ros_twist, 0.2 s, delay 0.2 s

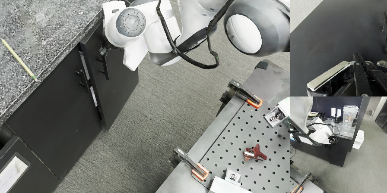R 770 -18 -125, 50 -17 -85, -13 96 -26, 2. Camera 226 407 817, 30 -34 -89, -74 -67 0

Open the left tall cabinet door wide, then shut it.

twist: {linear: {x: -0.082, y: 0.106, z: -0.019}, angular: {x: 0.24, y: 0.11, z: -0.13}}
gripper: {position: 0.017}
